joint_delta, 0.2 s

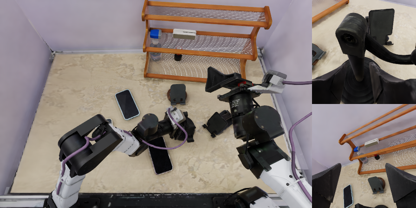R joints 22 54 36 28 21 27, 349 -210 337, 99 2 15, 10 -85 -52, 92. L joints -48 126 52 64 17 3, 314 -126 51, 40 -90 -16, -91 -41 2, 46. Camera -2 -17 802, 48 2 -88, 0 -100 -2

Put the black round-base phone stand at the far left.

L500500500500499500454
